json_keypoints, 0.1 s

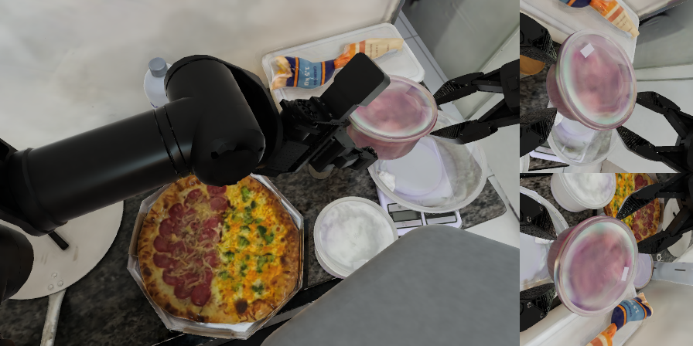R 383 -346 210, 31 62 -72, 91 -41 4, 56. L 393 -205 209, 19 -71 -68, -97 -23 -3, 56. Camera 151 62 754, 39 -14 -91, -33 -94 0
{"right": {"points": [345.3, -420.1, 296.5, 347.8, -330.6, 207.9, 417.5, -362.0, 211.2]}, "left": {"points": [369.9, -119.8, 290.0, 356.1, -213.8, 207.4, 430.3, -196.0, 210.0]}}

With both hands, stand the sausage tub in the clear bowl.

{"right": {"points": [337.6, -426.2, 291.3, 339.1, -335.9, 203.7, 408.1, -366.2, 206.2]}, "left": {"points": [363.1, -132.4, 287.8, 348.9, -227.0, 206.3, 421.5, -210.2, 208.2]}}
